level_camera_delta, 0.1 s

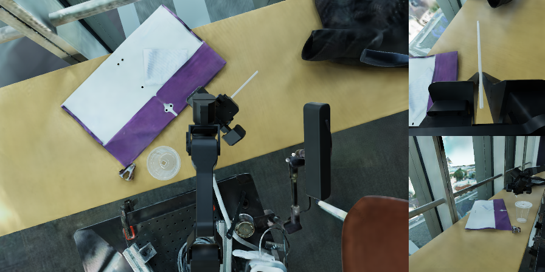R 64 1045 123, 33 79 51, 70 16 -70, 4. Camera 1146, 1 100 3, 100 -1 0

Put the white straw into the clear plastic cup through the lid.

R487482492507509516496
